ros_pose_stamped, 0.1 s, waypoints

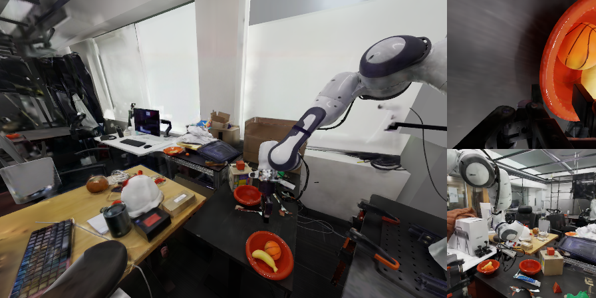R 472 141 102, -30 34 -89, -60 66 45, 34. Camera 250 592 616, 70 -62 -37, -66 -75 1
pose: {position: {x: 0.4716, y: 0.1409, z: 0.1018}, orientation: {x: 0.350, y: -0.907, z: -0.218, w: 0.084}}
gripper: {position: 0.0336}

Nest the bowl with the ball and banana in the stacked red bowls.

pose: {position: {x: 0.4604, y: 0.1507, z: 0.0718}, orientation: {x: 0.348, y: -0.908, z: -0.218, w: 0.083}}
gripper: {position: 0.0332}
